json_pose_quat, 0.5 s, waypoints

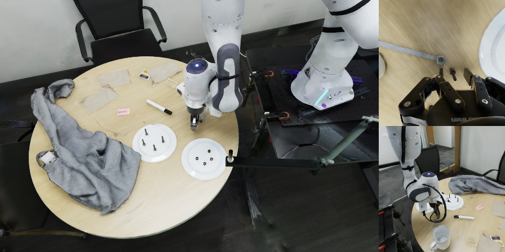R 428 -43 23, 0 0 -100, 26 96 0, 50. Camera 546 524 925, -9 -53 -85, -99 16 0
{"arm": {"position": [0.428, -0.043, 0.023], "rotation": [0.001, -0.133, -0.991, 0.000], "gripper": 0.050}}

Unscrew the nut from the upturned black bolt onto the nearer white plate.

{"arm": {"position": [0.428, -0.044, 0.025], "rotation": [0.001, -0.132, -0.991, 0.002]}}
